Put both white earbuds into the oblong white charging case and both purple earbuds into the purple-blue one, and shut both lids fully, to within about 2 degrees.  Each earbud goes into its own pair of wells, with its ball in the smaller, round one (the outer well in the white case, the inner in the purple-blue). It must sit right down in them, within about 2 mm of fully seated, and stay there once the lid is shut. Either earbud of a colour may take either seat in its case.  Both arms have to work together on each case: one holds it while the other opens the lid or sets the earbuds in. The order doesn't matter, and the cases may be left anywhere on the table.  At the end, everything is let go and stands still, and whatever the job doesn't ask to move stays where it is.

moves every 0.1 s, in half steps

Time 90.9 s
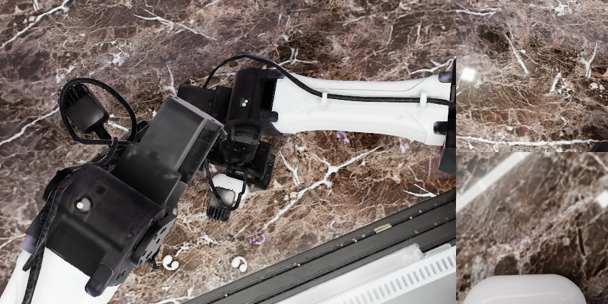C579 R499686273486591460404499530082 L467636279471584546578494562040

R506522485499498493500
R505518487499498493500
R504518489500498494500
R504514489
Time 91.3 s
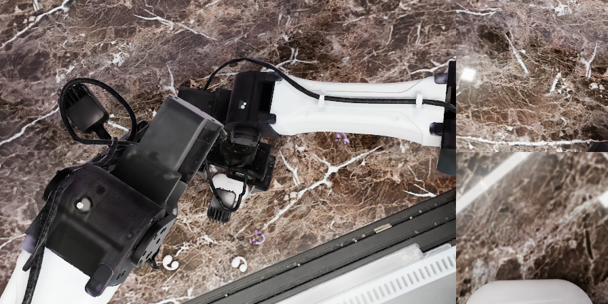C579 R500688273487591460404500529082 L467636279471584546578494562040

R503510488
R502506490
R501504492
R501500498
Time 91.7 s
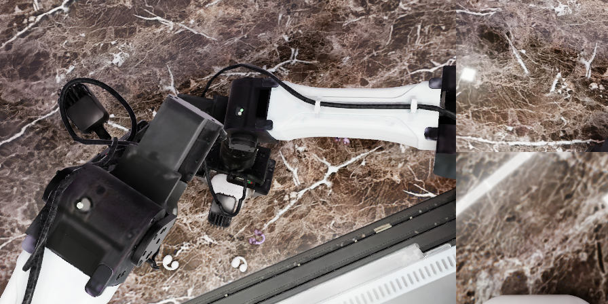C579 R500689271490591460404501528082 L467636279471584546578494562040

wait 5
R498496506499502502500
R498492510
R498492510
R498494510
R499492508
R499494508
R497492507
R497492507
R498494506499502502495
R498494506499502502495
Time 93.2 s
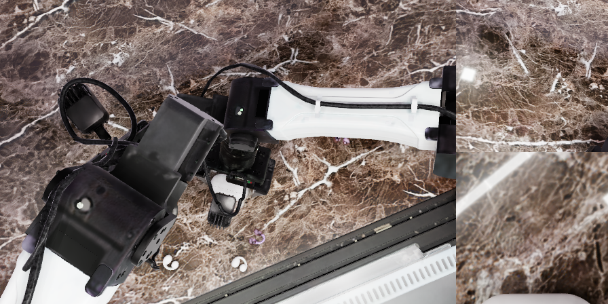C579 R500689271490591460404501528080 L467636279471584546578494562040

R499496504499502502491
R499496504499502502491
R499496502499500502491
R498496499499500502491
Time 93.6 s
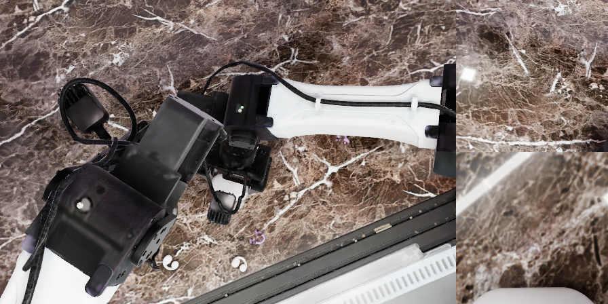C579 R500689272489591460404501529069 L467636279471584546578494562040

R499496497499500502491
R499496497499500502495
R499496497499500502495
R499496497499500502495
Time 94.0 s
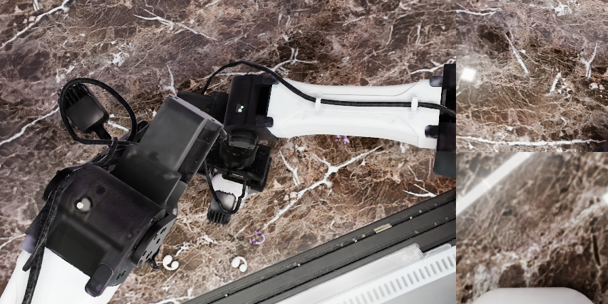C579 R500689272489591460404501529068 L467636279471584546578494562040

R501496498499500502506
hold
hold
hold
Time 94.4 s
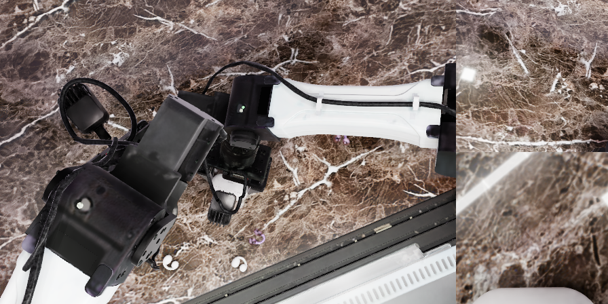C579 R500689272489591460404501529068 L467636279471584546578494562040

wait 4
R500498500
R502498501501500498500
R504494500
R504490500500500496500
R504488500
R502486501
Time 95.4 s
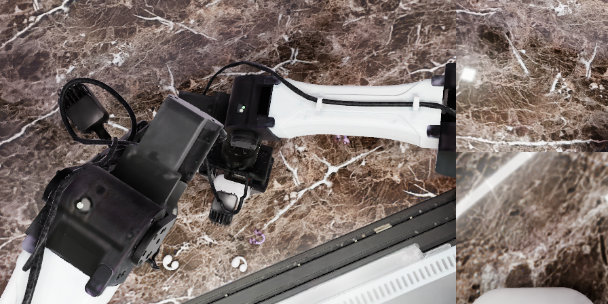C579 R501688272490591460404503529068 L467636279471584546578494562040

R495486502499500502500
R490486503
R490490503
R490490503
R490490503
R490490503
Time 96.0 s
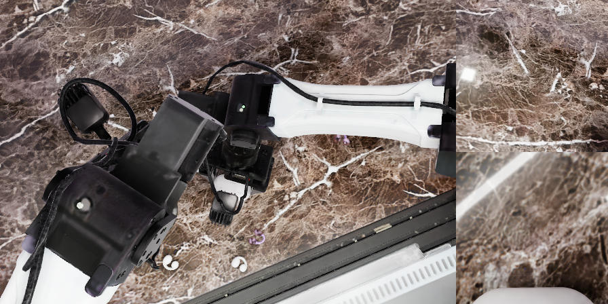C579 R501688272490591460404502529068 L467636279471584546578494562040

R492490503
R495494502
hold
hold
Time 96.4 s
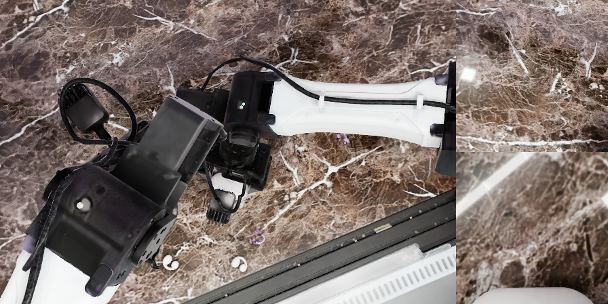C579 R500686272489591460404501529068 L467636279471584546578494562040

hold
hold
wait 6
R507492499500500496500 L506494496
R514484497497500492500 L512486492502504501500
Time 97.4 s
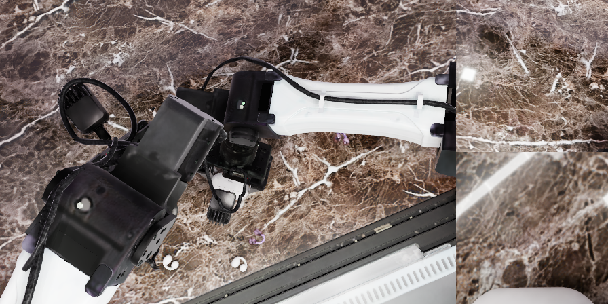C579 R500686272489591460404502529068 L467636279471584545578494562040

R506462496494500500500 L527468485504508500500
R498450495489500506500 L544450481509512499500
R484442498484500519500 L559432481514516497500
R469428503480500535500 L561424481517514496500
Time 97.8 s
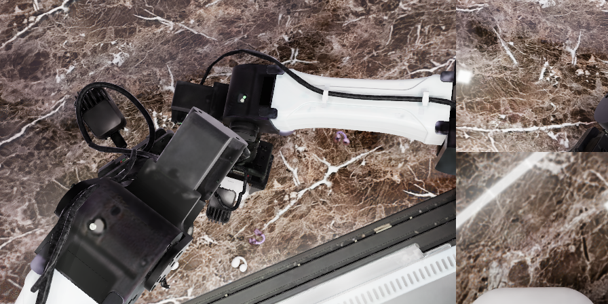C579 R500682272488588455405502530068 L474631276476584549583492555040

R458418509477500547500 L548436487517510496500
R451416509477500553500 L535448494515506495500
R454424507475500552500 L519468501512502498500
R457434504474500550500 L511478504510500497500
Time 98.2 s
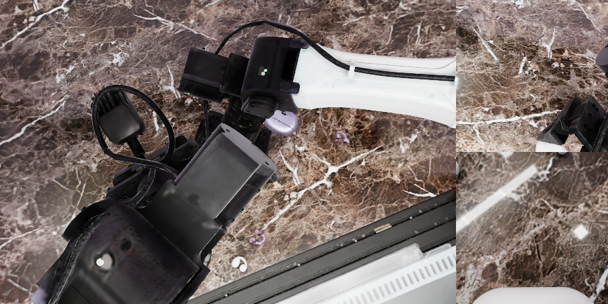C579 R495672274470579446407487533068 L480625274481582553585487551040

R462438502474498548500 L506480507509498499500
R464434505474498550500 L504482506509498499500
R465428506475500551500 L504482506509498499500
R465424506475500551500 L504482506509498499500
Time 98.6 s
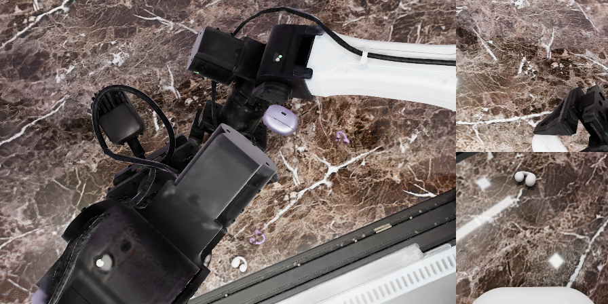C579 R491666276456565438410474536068 L480625274481582554585487551040

R465422506475500551500 L504482506509498499500
R463422507474500550500 L504484506507498499500
R467424506474500550500 L502488505
R469424507474502550500 L500494504
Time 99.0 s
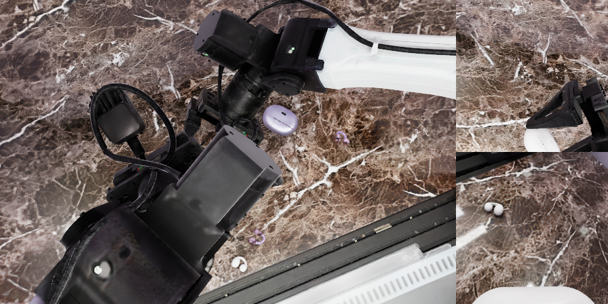C579 R487660277445548432417463542068 L480623275481581556585485551040

R471422508474502550500
R469416507475502551500
R468412509477500551500
R472410510477500551500
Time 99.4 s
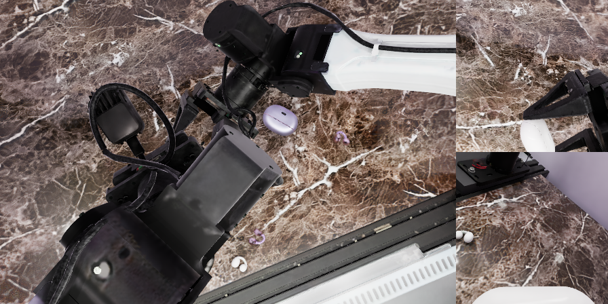C579 R483653279436529429425455549068 L480623275480580556585485551040

R477412510477502551500
R479416509478502549500
R481422510476504549500
R478432511477504547500
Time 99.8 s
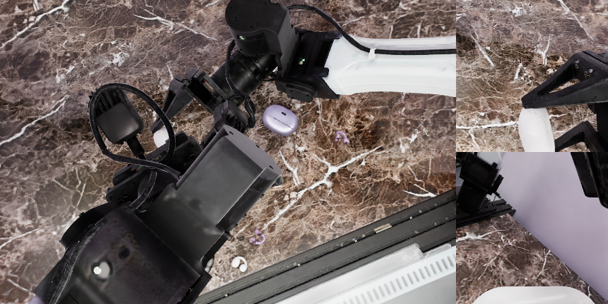C579 R479640280432506427437445555068 L480623275480580556585485551040

R486466509483504532500
R490484509481504525500
R490480509482506523500
R488472513483508526500
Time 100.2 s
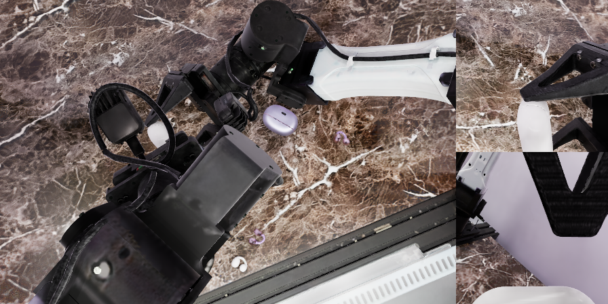C579 R478637280433492426443443558068 L480623275480580556585485551040

R488478513487508521500
R488478513487508521500
R488478514486510518500
R486490514488510513500
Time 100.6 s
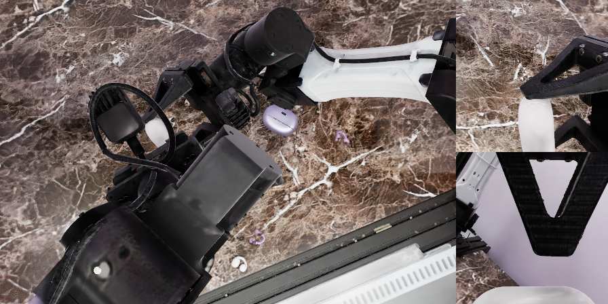C579 R478634280435485426446440559068 L480623275481580556585485551040

R484508513488510504500
R484514513490512498500
R484512513492512499500
R484512513492512499500
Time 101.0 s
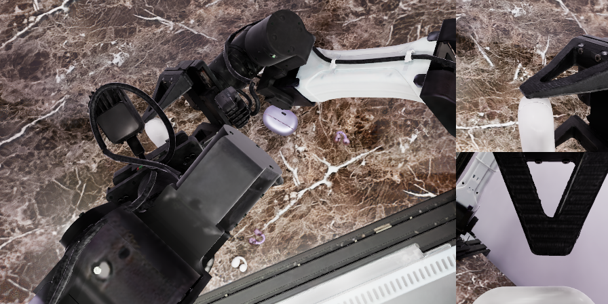C579 R477634280435484426446441560068 L480623275481580556585485551040

R484512513492512499500
R484512513491512501500
R484510513491512501500
R486510514493512501500
R489506511495510502500
R493498508497508503500
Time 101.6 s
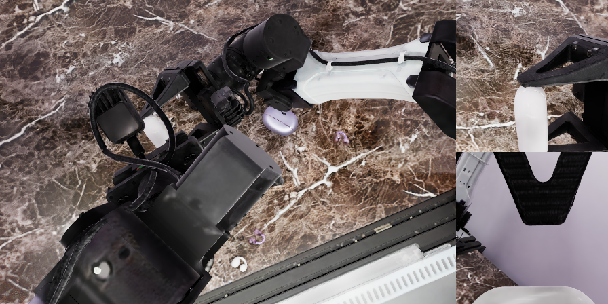C579 R476636282432483429448444564068 L480623275481580556585485551040

R499494504
R500496500
hold
hold
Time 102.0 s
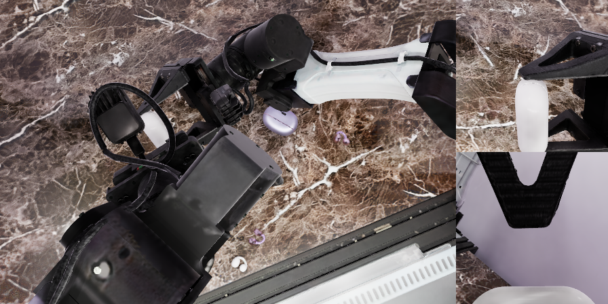C579 R475635283431481431450443565068 L480623275481580556585485551040

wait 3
R503502499
hold
hold
R503502497
R501502496 L503506508501500498500
L504510517503502497500
L501520524
L497530525
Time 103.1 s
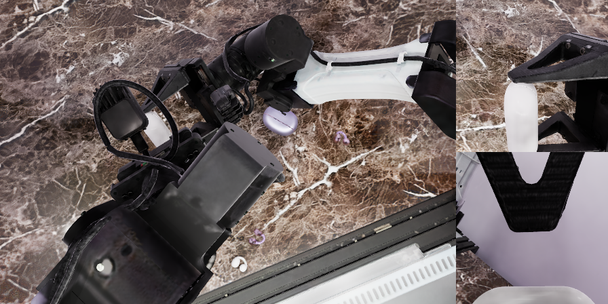C579 R475635283431481431450444565068 L481624277482580558585482550040

L489532522
L488526519
L490520515
L491518512
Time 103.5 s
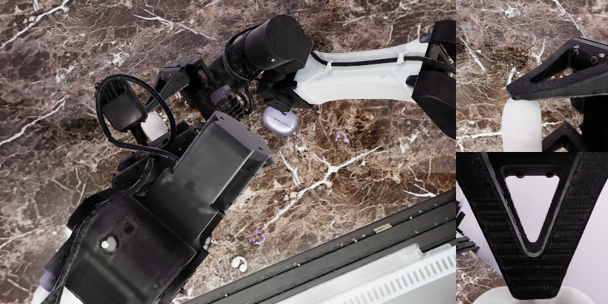C579 R475635282431481430449443565068 L480628280482580557585483550040

L490516509499500502500
L491514507
L489512506
L488514504
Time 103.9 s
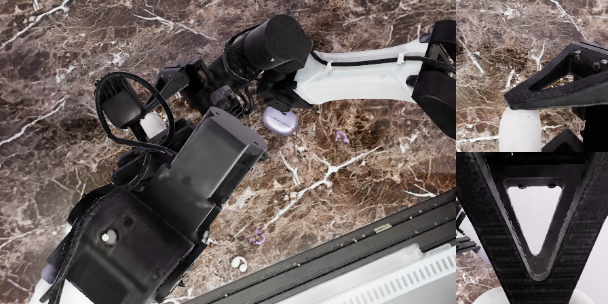C579 R475636282431482430449444565068 L480629281482580558584482551040

L487514499496500505500
L488510497
L491506496
L491506496
L491506496
L491506496497500503495
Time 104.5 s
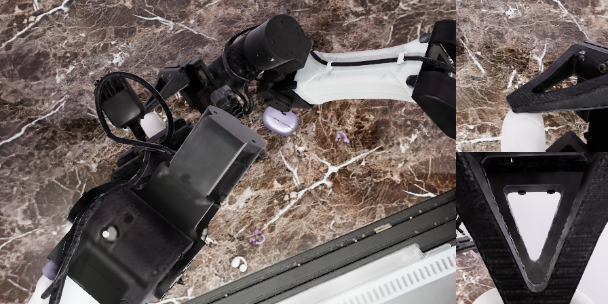C579 R475636282431482430449444565068 L479630281482580557585483551040

L491506496497500503495
L493506497497500503491
L495506496497500501491
L498504495497500501491
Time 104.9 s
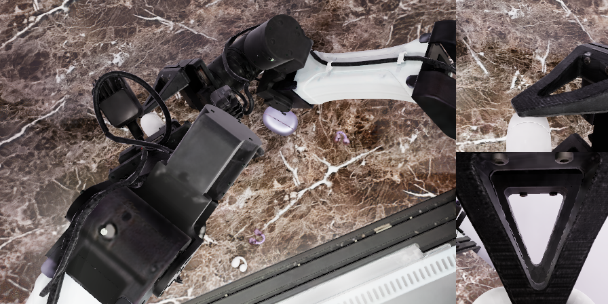C579 R475636282431482430449444565068 L478631281481580556585484551028

L497502497499500502491
L499500497500500500491
L500498500500500500491
L498498499500500500491
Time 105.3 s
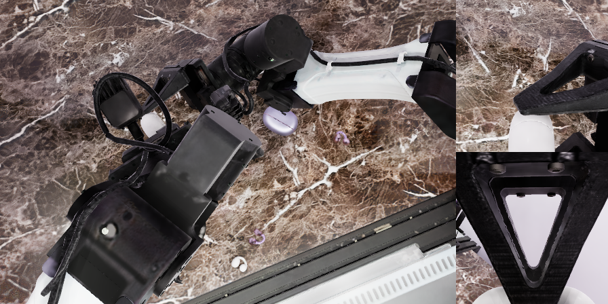C579 R475636282431482430449444565068 L478631281481581556585485551021

L500498500500500500495
L500498500500500500495
L500498500500500500495
L500498500500500500506
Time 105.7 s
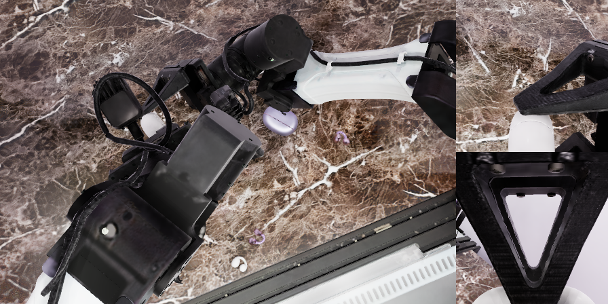C579 R475636282431482430449444565068 L478631281481581556585485551021

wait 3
L507496505505504493500
L515494510510508487500
L515492510517516479500
L516488509522522472500
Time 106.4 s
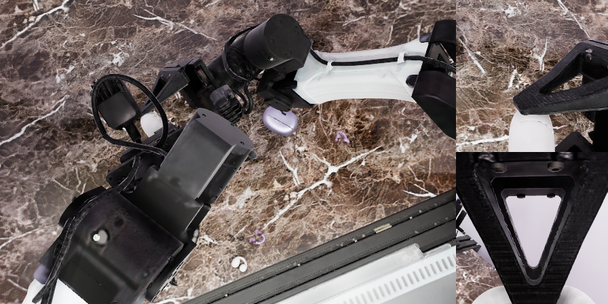C579 R475636283431482430449444565068 L478631281485580559585480548021

R502496501 L517486507527526465500
R502494501 L516484504527528465500
R500494500 L516482504527530464500
R500494500 L516482502527532464500
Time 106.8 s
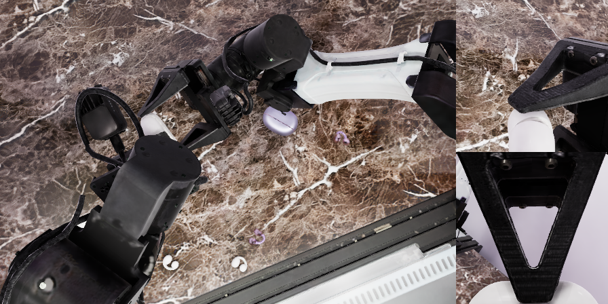C579 R475636282431482430448444565068 L478631280504574567586463535021

R502494501 L516482502529532464500
R501494503 L516480502529534464500
R501494503 L517480500529534464500
R500496500 L517480500529534464500
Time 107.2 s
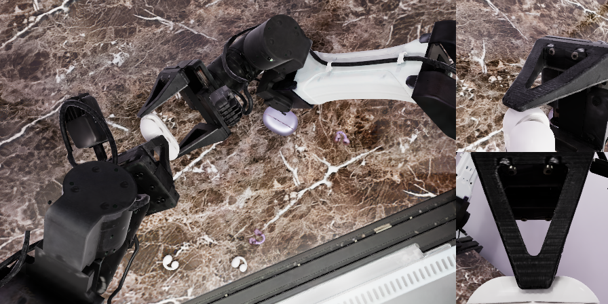C579 R475636282431482430448445565068 L477631279524563573583447518021

R500496500 L517480500531536465500
R500496500 L516480498530536467500
R500496500 L516480498530536467500
L515480495530536467500
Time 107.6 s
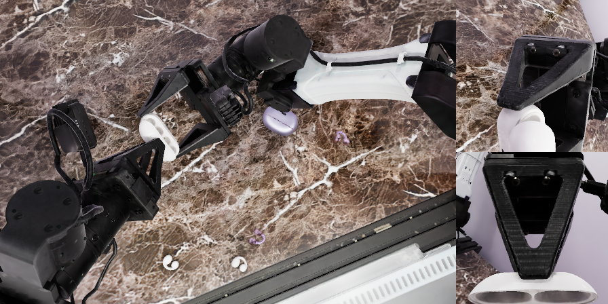C579 R475636282431482430448444565068 L476630278543550575575434501021

L515480495530536467500
L513480494532534468500
L511480494532534468500
L511480494532534468500
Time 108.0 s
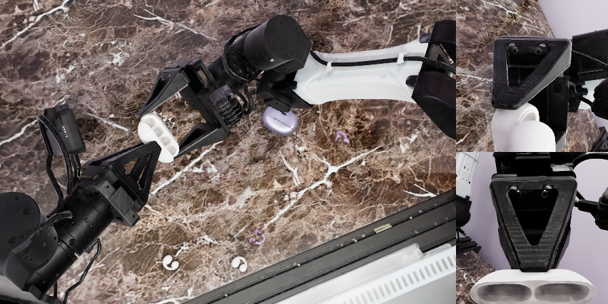C579 R475636282431482430449444565068 L475630278559533574564425483021

L509482493532534468500
L507482494532534468500
L504486495530532467500
L505486493530532467500
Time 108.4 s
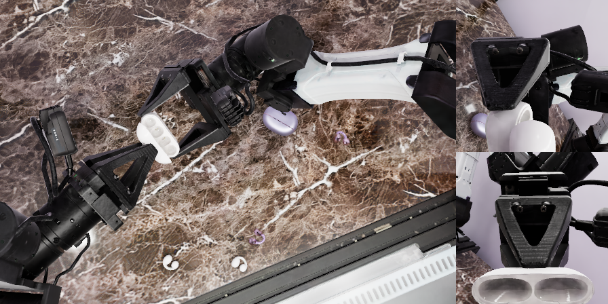C579 R476635282431481430450443565068 L474631277572515568549420466021

L503486493530530469500
L502488490529530471500
L503488488526526474500
L503486486525524475500
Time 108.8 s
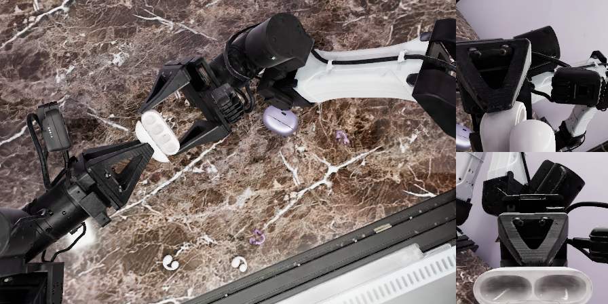C579 R476635283431482430450443565068 L474631278580498559533419452021

R500500496 L503486486518518481500
R500500496 L503486486514512486500
R500500496 L501494486506508491520
R500500496 L500500485500506496520
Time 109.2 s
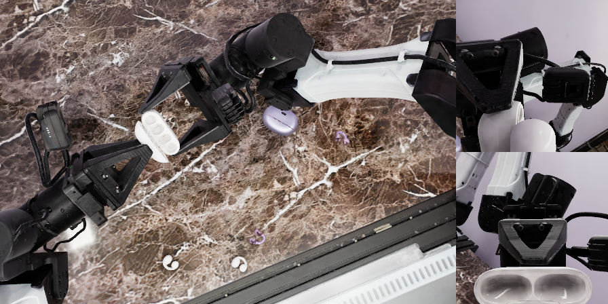C579 R476635283431481430450443565068 L473631278582491556526419448032

R500502496 L488502480501506498515
L482500475503506499500
L481500471503506499500
L490494472505508498500
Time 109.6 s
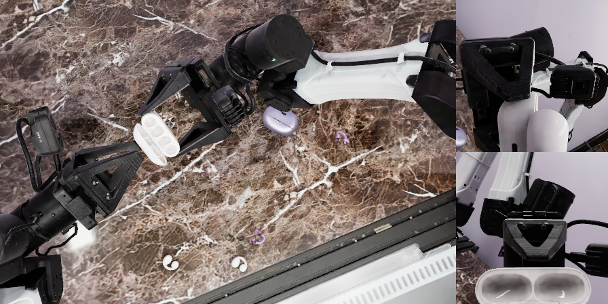C579 R476635282431481430450442565068 L470633276582492557526417450040

L494490472507508499500
L493486474509506499500
L491490475508506501500
L492490477506506500500
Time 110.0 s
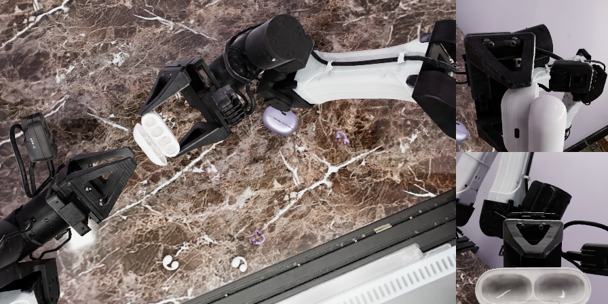C579 R476635282431481430450442565068 L468634275582492556525417450040

L497488481507504499500
L501488487507502499500
L503488488507502499500
L504488491506502500500
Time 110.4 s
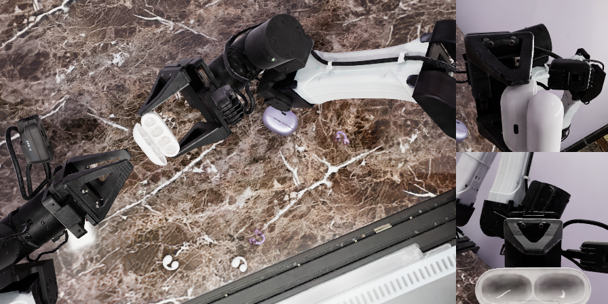C579 R476635282431481430450443565068 L467634274582491556525417450040

L504488489506504500500
L504490489506504500500
L504488489504504500500
L504490491506502500500
L504490491506502500500
L504490491
L502492494
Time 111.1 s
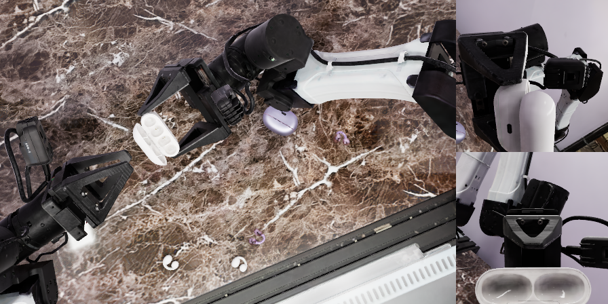C579 R476635282431482430449443565068 L467633273583490556525418448040

L501494496
hold
hold
hold
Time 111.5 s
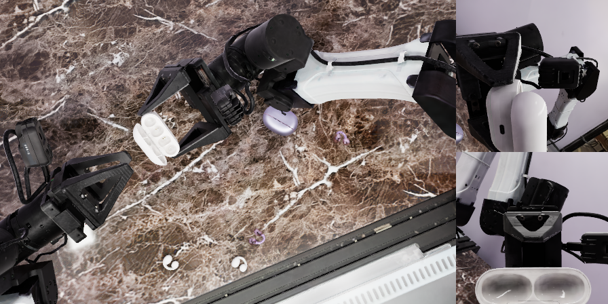C579 R476635282431482430449443565068 L467632273583490555525419447040

hold
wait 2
R508514497501500492500
R514528493500500483500
R534548486499500470500
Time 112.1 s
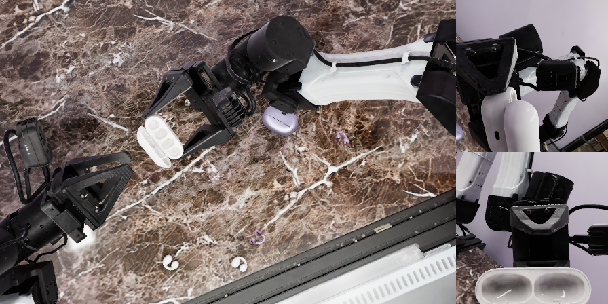C579 R477638282430485431446448566068 L467632273583490555525419447040

R547558480502502462500
R542550482504502469500
R544552481506502470500
R547558480506502468500
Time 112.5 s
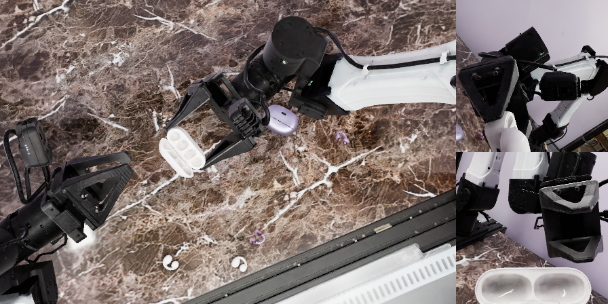C579 R484643279427495432440457567068 L467632273583490555525419447040

R549566479505500465500
R551572475505500461500
R548576472506498459500
R540570475505496465500
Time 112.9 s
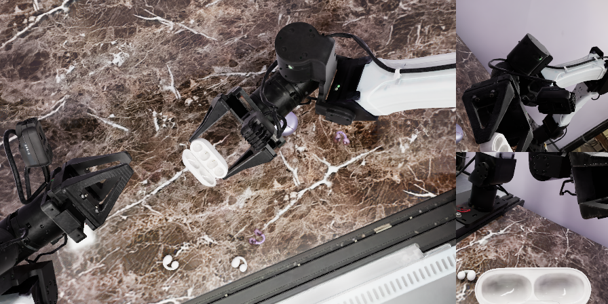C579 R492652277425512435435470569068 L467632273583490555525419447040

R530582469505492461500
R520592467504488457500
R513606462506484448500
R504608463506482447500
